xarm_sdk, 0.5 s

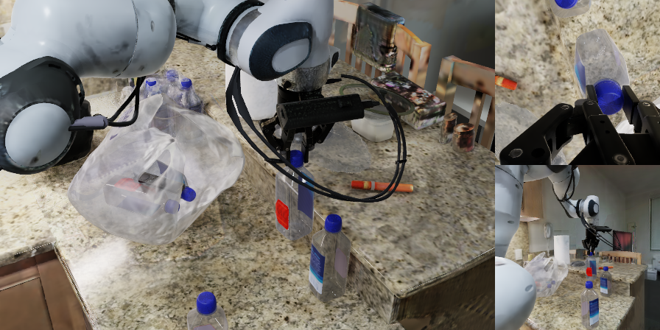R 621 136 269, 8 11 -99, -95 29 -5, 31. Camera 60 -622 886, 43 71 -56, 86 -52 0
arm.set_servo_cartesian([620.9, 136.4, 268.9, -177.3, 7.5, -106.8])
arm.set_gripper_position(297)

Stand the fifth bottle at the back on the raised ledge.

arm.set_servo_cartesian([677.2, 136.3, 321.9, -178.5, 7.8, -108.6])
arm.set_gripper_position(1)
